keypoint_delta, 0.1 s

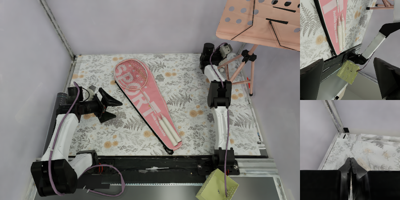R 462 885 836, 92 12 37, 33 27 -91, 0. L -182 768 405, 72 54 44, 44 -84 30, 86. Camera 955, -2 86 51, 100 3 0

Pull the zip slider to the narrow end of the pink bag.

R500488501506497488504497487 L500500500502496501498504499
